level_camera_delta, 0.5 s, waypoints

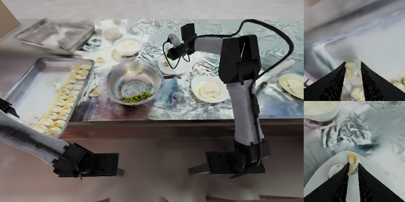R 115 501 670, -45 70 56, 78 0 63, 21. L -612 516 230, -1 100 1, 41 0 91, 36. Camera 541, 1 84 54, 100 -1 0

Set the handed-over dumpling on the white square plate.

R503509498499500500499 L505509494499499498501
